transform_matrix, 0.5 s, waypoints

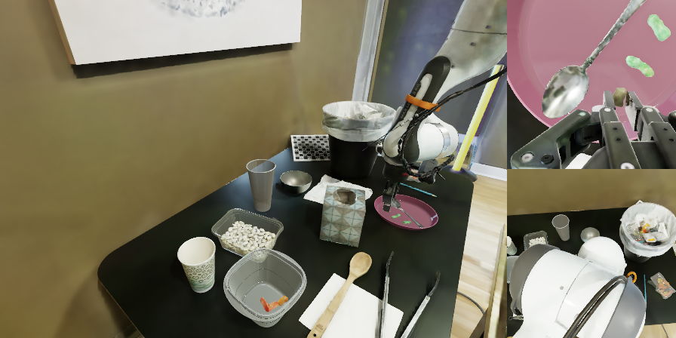R 396 -218 24, 0 1 -100, -10 100 1, 19. Camera 214 600 562, 63 -62 -47, -72 -70 -4
matrix: -0.995 -0.099 -0.002 0.396 -0.099 0.995 0.007 -0.218 0.001 0.007 -1.000 0.024; gripper: 0.019

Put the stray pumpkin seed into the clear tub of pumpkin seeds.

matrix: -0.979 -0.205 0.005 0.413 -0.205 0.979 0.005 -0.213 -0.006 0.004 -1.000 0.104
